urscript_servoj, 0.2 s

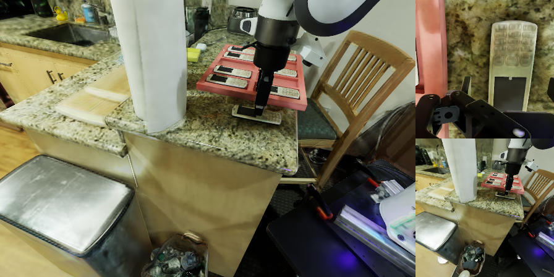R joints 15 -10 19 -142 2 132 -16, 381 248 37, 2 -2 -100, -73 68 -3, 88. Camera 31 608 335, 64 -38 -66, -46 -88 6
servoj([0.2591, -0.1753, 0.3269, -2.4739, 0.0376, 2.3122, -0.2730])
rq_move(0)

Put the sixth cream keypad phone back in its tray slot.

servoj([0.2615, -0.1355, 0.3258, -2.4851, 0.0573, 2.3553, -0.2782])
